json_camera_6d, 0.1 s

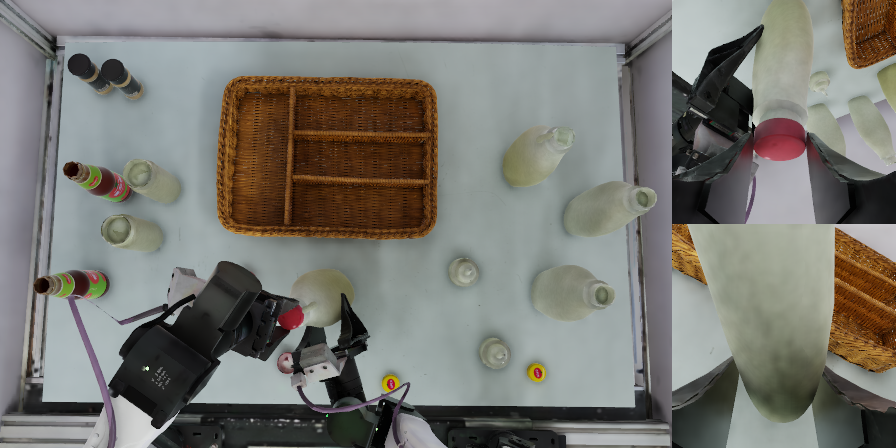R -13 137 896, -29 -94 16, 89 -33 -33, 48. L -76 131 755, 28 -8 96, 31 -94 -17, 38. Camera 1008, 0 -11 -99
{"right": {"position": [-0.013, 0.137, 0.896], "rotation": [-0.361, -0.047, -0.931, 0.886, -0.327, -0.328], "gripper": 0.048}, "left": {"position": [-0.076, 0.131, 0.755], "rotation": [-0.910, -0.342, 0.236, 0.308, -0.936, -0.168], "gripper": 0.038}}

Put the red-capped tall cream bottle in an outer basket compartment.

{"right": {"position": [-0.014, 0.137, 0.894], "rotation": [-0.352, -0.036, -0.935, 0.884, -0.343, -0.319], "gripper": 0.030}, "left": {"position": [-0.075, 0.130, 0.759], "rotation": [-0.674, -0.727, 0.130, 0.687, -0.682, -0.252], "gripper": 0.034}}
